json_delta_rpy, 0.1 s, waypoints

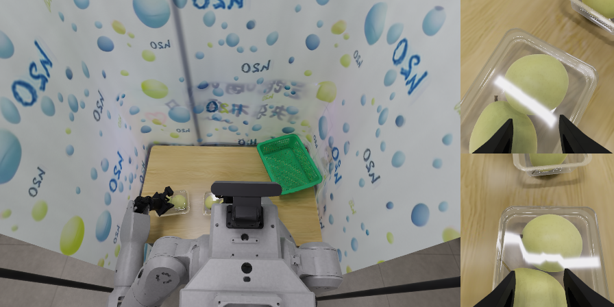R 360 104 97, -3 68 -73, 100 5 1, 43. L 344 365 96, 37 -43 -82, -77 -64 0, 40. Camera -115 30 1343, 53 2 -85, 3 -100 -1

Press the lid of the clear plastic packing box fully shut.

{"right": {"position": {"x": -1.3, "y": -3.0, "z": -1.0}, "rotation": {"roll": -1.0, "pitch": -0.8, "yaw": -0.6}, "grip": 0.79}, "left": {"position": {"x": -6.8, "y": 5.4, "z": -1.5}, "rotation": {"roll": 0.5, "pitch": -0.2, "yaw": 0.5}, "grip": 0.80}}
